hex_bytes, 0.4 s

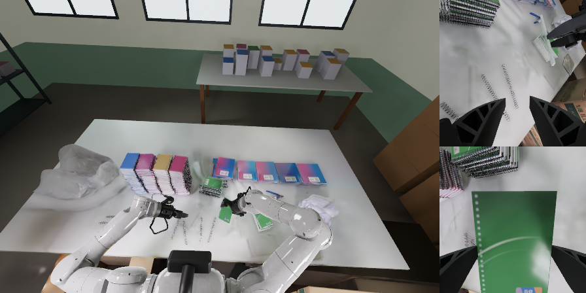R 80 1046 472, -47 85 22, 83 51 -21, 81. L -161 1007 426, 76 64 14, 62 -63 -47, 38. Camera 1206, 2 72 69, 100 -3 0

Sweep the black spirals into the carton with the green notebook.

6A443796AA55912ADD3BF95697EA3F76F7BD69596D
